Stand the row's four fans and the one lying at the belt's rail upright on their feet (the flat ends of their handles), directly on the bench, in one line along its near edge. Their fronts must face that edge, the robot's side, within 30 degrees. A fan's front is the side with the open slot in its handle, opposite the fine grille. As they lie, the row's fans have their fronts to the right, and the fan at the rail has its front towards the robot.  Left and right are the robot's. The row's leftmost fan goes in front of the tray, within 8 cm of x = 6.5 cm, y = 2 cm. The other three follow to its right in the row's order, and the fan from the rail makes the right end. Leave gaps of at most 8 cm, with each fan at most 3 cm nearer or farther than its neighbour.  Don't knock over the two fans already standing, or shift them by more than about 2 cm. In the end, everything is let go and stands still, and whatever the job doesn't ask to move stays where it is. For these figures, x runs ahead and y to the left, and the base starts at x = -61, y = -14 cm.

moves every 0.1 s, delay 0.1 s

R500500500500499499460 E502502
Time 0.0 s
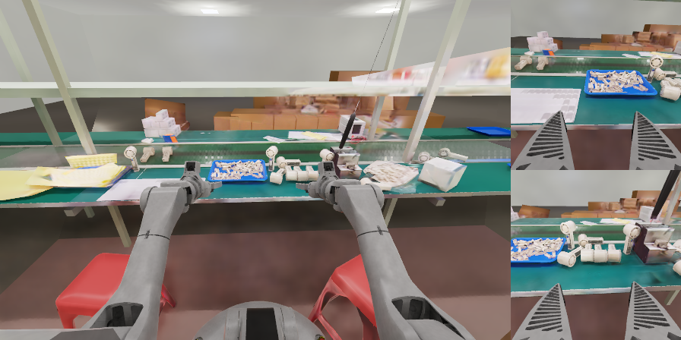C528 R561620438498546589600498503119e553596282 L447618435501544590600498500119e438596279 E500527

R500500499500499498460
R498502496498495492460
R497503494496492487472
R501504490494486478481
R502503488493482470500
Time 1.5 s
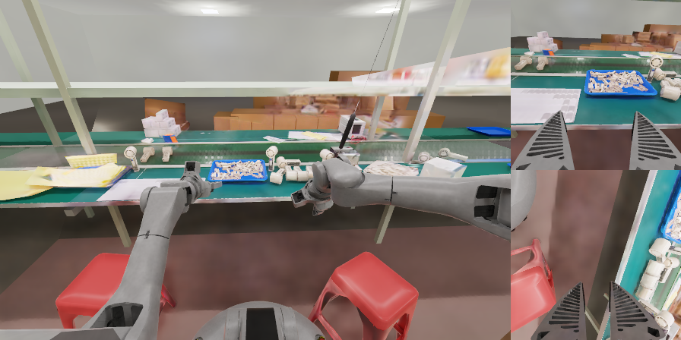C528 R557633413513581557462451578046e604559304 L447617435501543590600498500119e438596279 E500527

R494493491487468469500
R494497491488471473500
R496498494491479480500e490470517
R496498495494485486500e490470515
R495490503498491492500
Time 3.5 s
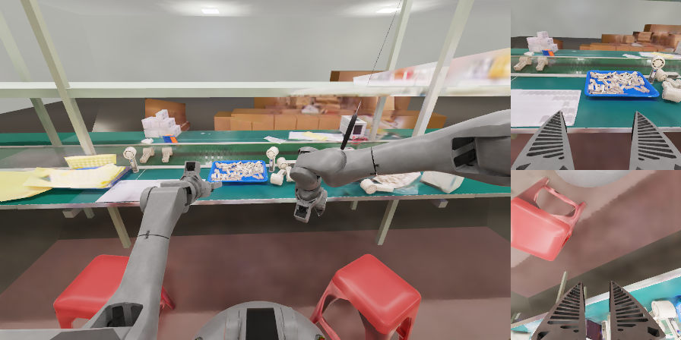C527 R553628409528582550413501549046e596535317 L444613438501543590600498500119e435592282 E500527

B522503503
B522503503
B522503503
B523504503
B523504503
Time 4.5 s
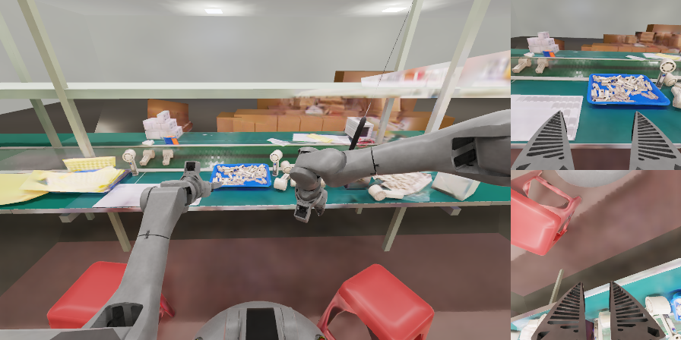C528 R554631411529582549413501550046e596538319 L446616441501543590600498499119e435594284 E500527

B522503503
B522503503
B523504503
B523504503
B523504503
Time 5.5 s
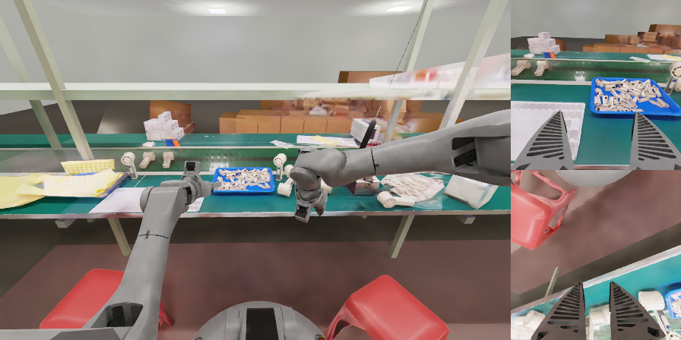C528 R556631412528582550412501548046e600538320 L448616440500543590600498501119e439594284 E500527

B522504502
B523504502
B523504503
B523503503
B523503503
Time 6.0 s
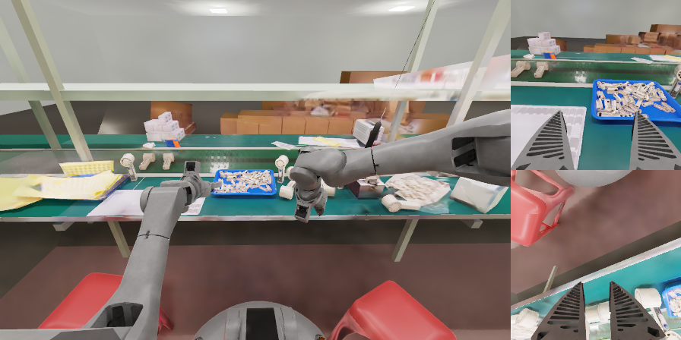C528 R560631410528582550412501548046e604538318 L451616438500543590600498501119e443594281 E500527

B523503503
B522504503
B522504503
B522504503
B522504503
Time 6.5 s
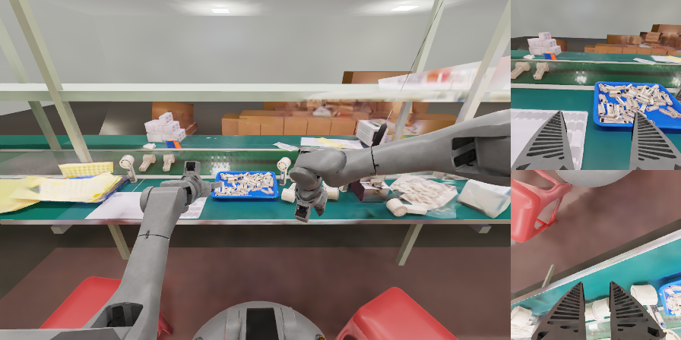C527 R556629413528582550413501549046e599535321 L447614441501543590600498500119e438592285 E500527

B523503503
B523503503
B523503503
B523503503
B523504503
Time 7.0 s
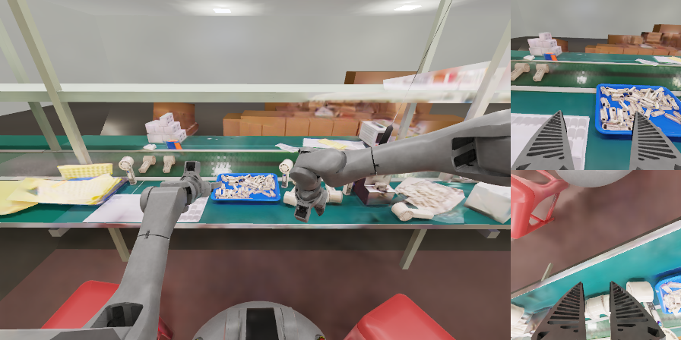C527 R557628410528582550413501549046e599535318 L448613439501543590600498500119e438591282 E500527

B523504502
B523504503
B522504503
B522504503
B522503503
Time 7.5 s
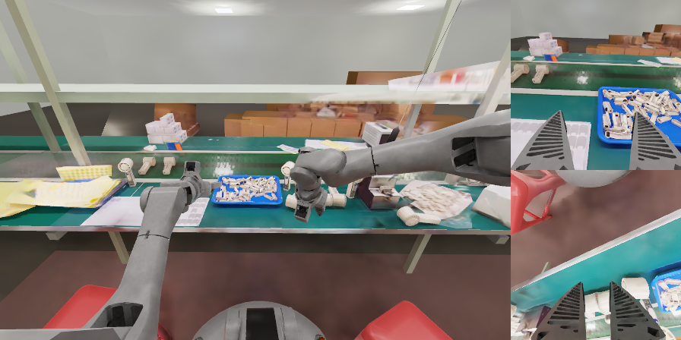C528 R559629411529582549413501549046e601535319 L450614441501543590600498500119e440592284 E500527

B522503503
B523503503
B523503502
B523504502
B523504503
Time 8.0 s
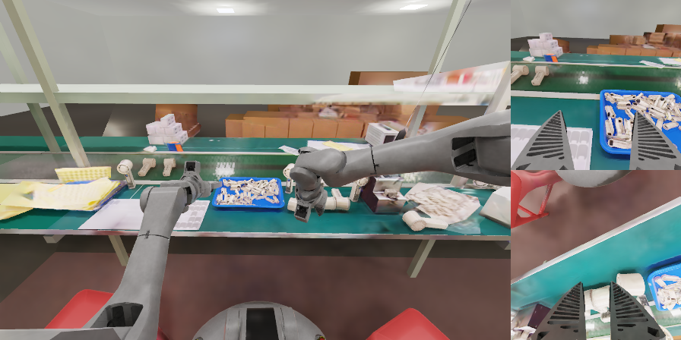C528 R558631410528582550413501549046e600538318 L449616439501543590600498500119e439594282 E500527

B523504503
B523504503
B523503503
B522503503
B522503503
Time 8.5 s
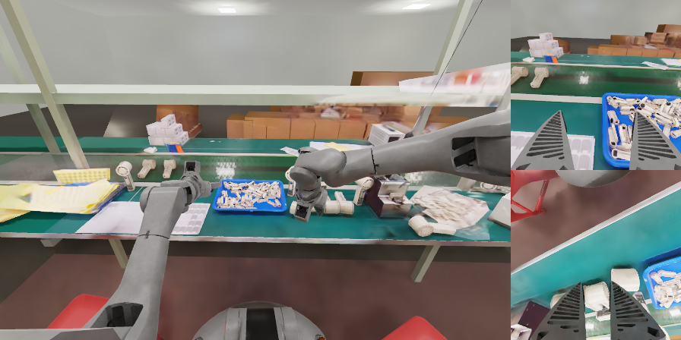C528 R558633414528582550413501549046e600540322 L449618443501543590600498500119e439596286 E500527

B522503503
B522504503
B523504503
B523504503
B523503503
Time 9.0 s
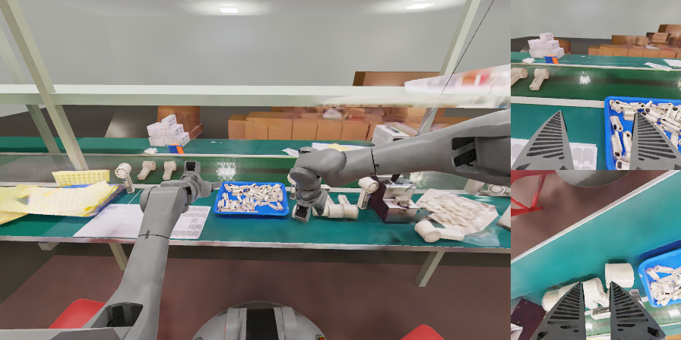C527 R557628411529582549413501549046e599534319 L448613441501543590600498499119e437591284 E500527

B523503502
B523503502
B523503503
B523504503
B522504503
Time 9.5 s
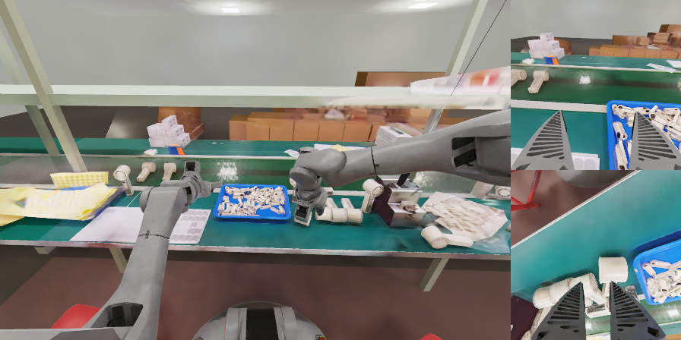C528 R558635411528582550413501549046e600542319 L449620440501543590600498500119e439598284 E500527

B522504503
B522504503
B522503503
B523503503
B523503503
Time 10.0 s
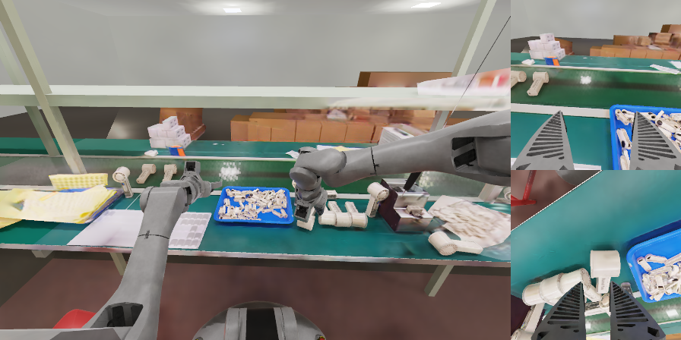C528 R556630410529582549413501549046e598537318 L448615440501543590600498499119e437593283 E500527

B523503503
B518503502
B513503501
B508502501
B505502500
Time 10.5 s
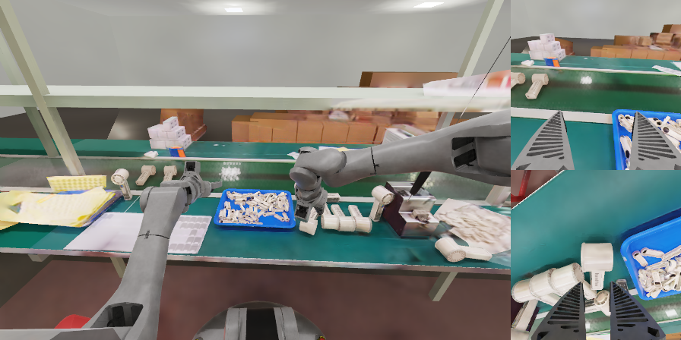C528 R561630415528582550413501548046e604537324 L452615444500543590600498501119e443594287 E500527

hold
hold
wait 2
R499500501498500498500
R498500501496500497500
R497503503493499495500
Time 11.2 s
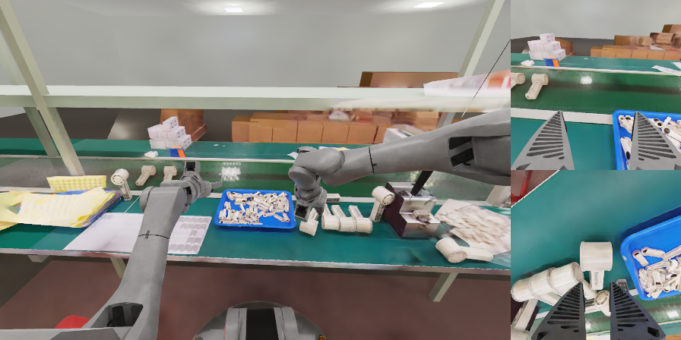C528 R561631415529583548413503549046e602537325 L452615443500543590600498501119e443594287 E500527

R497506507491499494500e468487518
R500514512493499495500e468490516
R503517518498498496500
R507525516
R511533511
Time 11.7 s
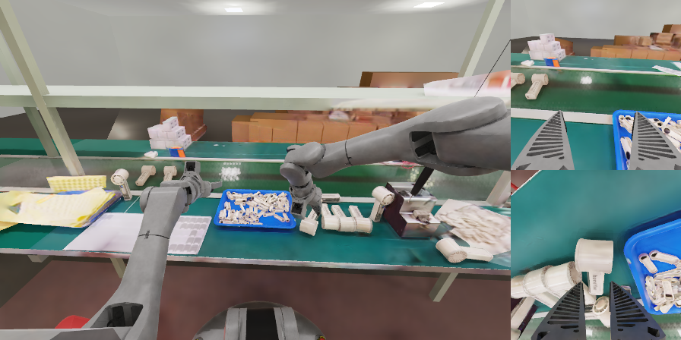C528 R562637420535584541413513547046e591535330 L452615443500543590600498501119e443594287 E500527

R510526507e488510502
R506519504e490504502
R501508504
R500504502
R500504498
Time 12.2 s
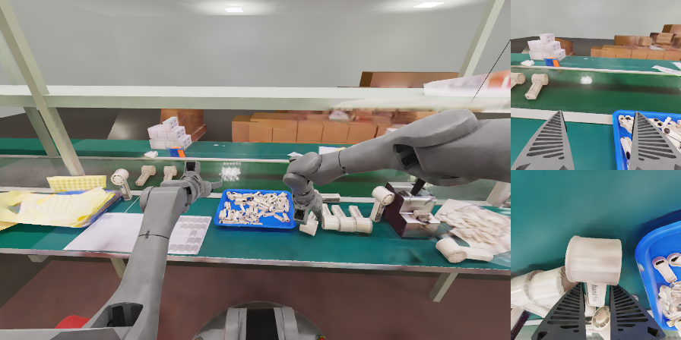C528 R566646424536584541413514547046e587539330 L452615443500543590600498501119e443594287 E500527

R500503498
R500503498
R500503498
R499503498
R499502498
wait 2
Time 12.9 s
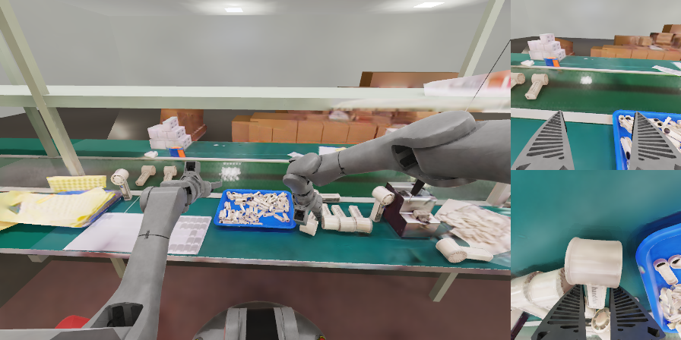C528 R565646424536584541413514547046e586540330 L452615443500543590600498501119e443594287 E500527

hold
R500500500499500500479
R500500500499500500479
R500500500500500500486
R500500500500501500486
R500500501500500500486
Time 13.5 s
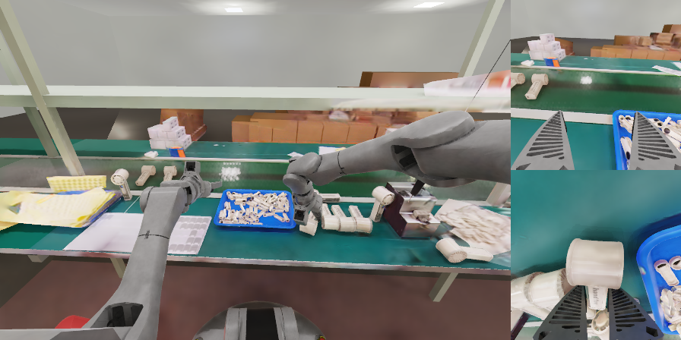C528 R566647424536584540413515547040e586540330 L452615443500543590600498501119e443594287 E500527

R499495500
R498490499
R497475498
R497463498
R493456495501502503490
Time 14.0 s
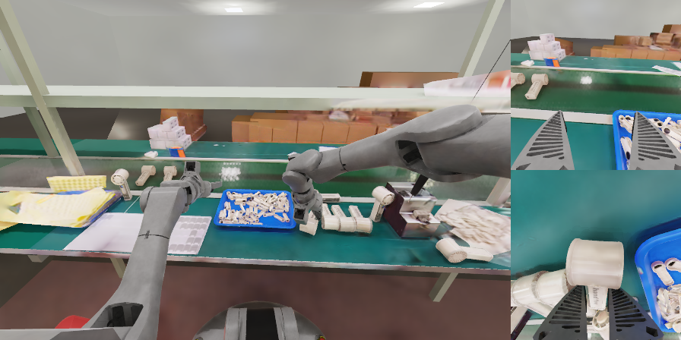C528 R565642421536585539413516546040e588536330 L452615443500543590600498501119e443594287 E500527

R490455490501504505490e514462499
R479464480500508513490e518465496
R469472474499511518490
R452482471496516527490
R442489469493519532490
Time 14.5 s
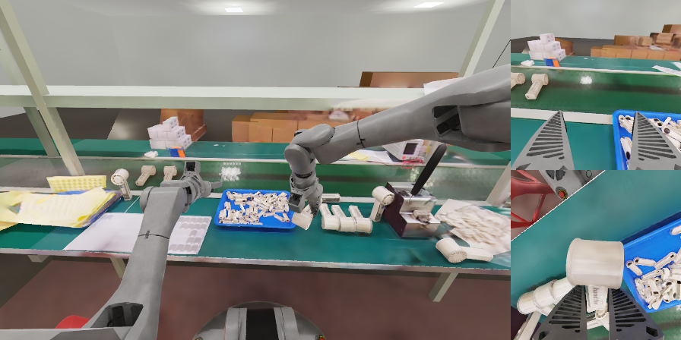C528 R552628409521593531417500556040e597525328 L452615443500543590600498501119e443594287 E500527

R438494469490522534490
R436498467488523535490e518517489
R435498475486523535490e513524490
R435497483485522534490
R437499495483522533490
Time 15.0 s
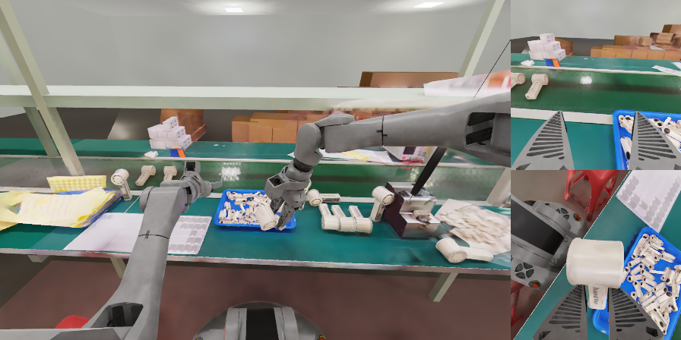C528 R517624392469595511454475585040e604532324 L452615443500543590600498501119e443594287 E500527

R438502501481521532490
R440503505481518530490
R442505503482515527490
R456512503486511519490
R468518502490507514490e476536495
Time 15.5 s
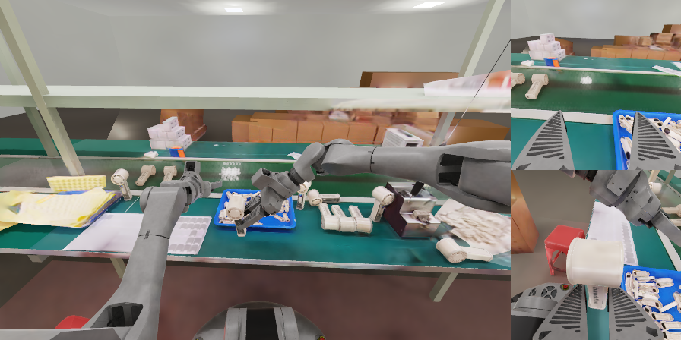C528 R488624392428570500494494600039e598550322 L452615443500543590600498501119e443594287 E500527

R482518502495504508490e481528495
R491522498497501503490
R497520500
R498516503
R499511501
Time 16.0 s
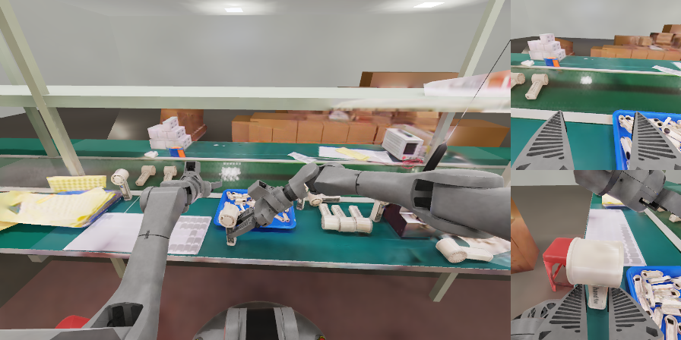C528 R482634392422563499499501600040e590561321 L452615443500543590600498501119e443594287 E500527

R499506500
R499502501
hold
hold
hold
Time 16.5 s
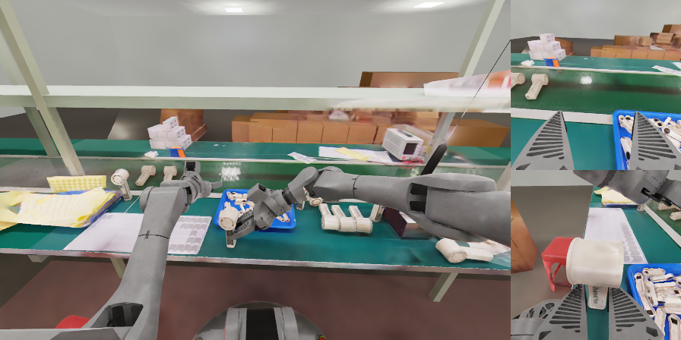C528 R481636392422563499499501600039e588563320 L452615443500543590600498501119e443594287 E500527

hold
R500501500
R500502500
R501501500501500500519
R501500500501500500519
R508495501500501500515
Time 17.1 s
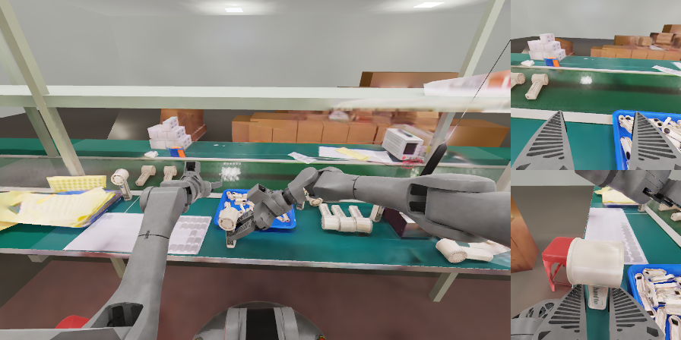C528 R481636392422562499499500600048e589563320 L452615443500543590600498501119e443594287 E500527

R514491502
R520486503
R522482503
R528480506502500499500
R532479509504499498500
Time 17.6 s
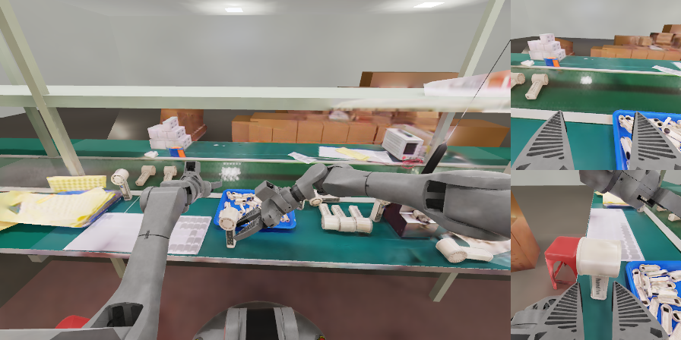C528 R489632391422563499498500600056e596560319 L452615443500543590600498501119e443594287 E500527

R540482514511494493500
R546485518517490489500
R556487522523485484500
R566487525527482480500e521479496
R569484528528478477491e517478497
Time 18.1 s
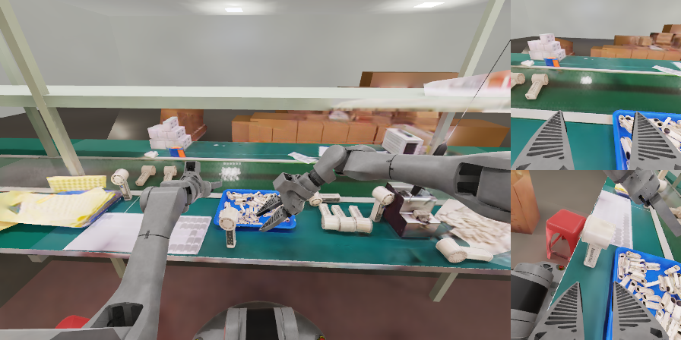C528 R512627398436577505478476594056e605551318 L452615443500543590600498501119e443594287 E500527

R570485527527476476491
R570487527525475474495
R571489526523474473500
R569491526520473472500
R569493526518473471500
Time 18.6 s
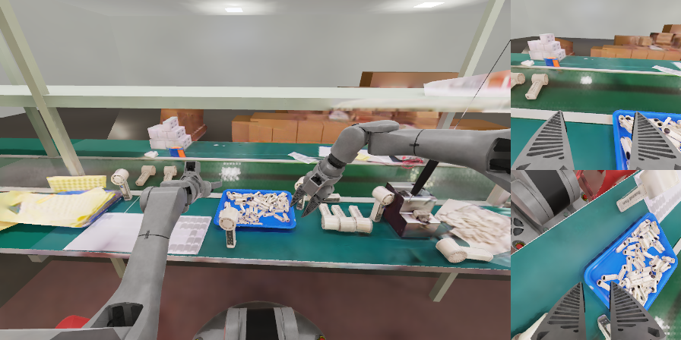C528 R548625411470593522426463556047e611541318 L452615443500543590600498501119e443594287 E500527

R563497525515474472500
R557500522512475474500
R543502517508480480500
R530503512505486485500e497502502
R516503508503492491500e497504502
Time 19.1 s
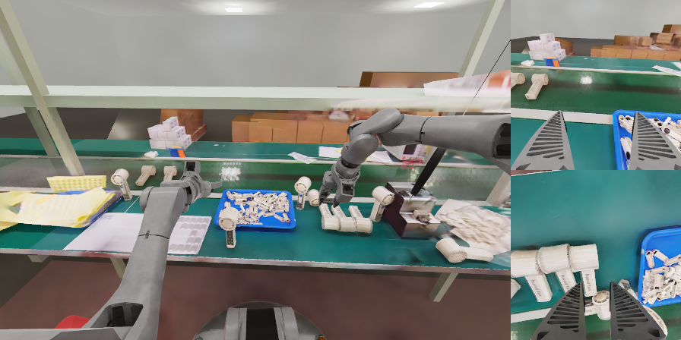C528 R578626422501593538401496513047e611536319 L452615443500543590600498501119e443594287 E500527

R504504503501496497500
hold
hold
hold
hold
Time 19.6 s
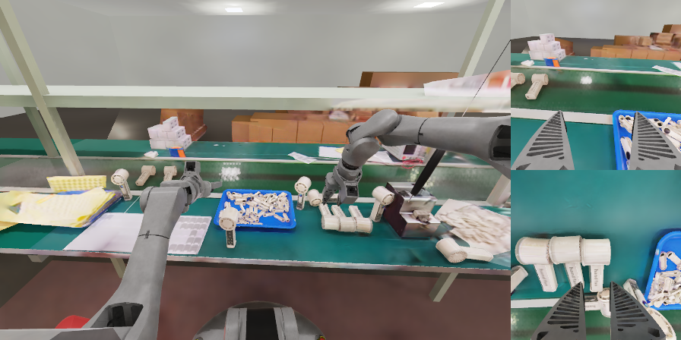C528 R581627424504592540400501507047e611537319 L452615443500543590600498501119e443594287 E500527

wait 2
R500505500
R500511501
R501522506
R501529511
R500535513
R499536515
